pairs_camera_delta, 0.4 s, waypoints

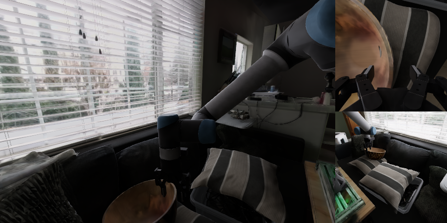R 21 311 504, 7 99 12, 92 -2 -38, 64. Camera 726, -2 -98 -21

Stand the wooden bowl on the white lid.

position x=+4 y=+46 z=+7 rotation rx=-0.4 ry=-0.1 rz=+0.4
